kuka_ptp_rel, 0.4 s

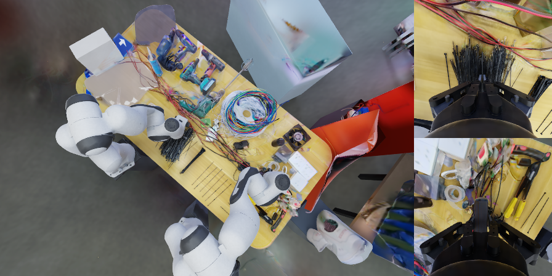R joints -1 5 -6 -138 1 143 15, 491 -369 137, -1 0 -100, -93 -38 1, 29. L joints 2 7 -24 -162 12 167 -98, 327 155 34, -1 1 -100, 32 -95 -1, 2. Camera 294 -117 1406, 11 10 -99, 72 -69 1

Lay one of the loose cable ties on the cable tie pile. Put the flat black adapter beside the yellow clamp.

R: PTP_REL {A1 -2.30, A2 -3.43, A3 -2.51, A4 -4.98, A5 -1.12, A6 1.56, A7 0.09}
R: GRIP(0.0)
L: PTP_REL {A1 -0.21, A2 -0.38, A3 0.22, A4 -0.08, A5 -0.11, A6 -0.02, A7 0.09}
L: GRIP(13.2)
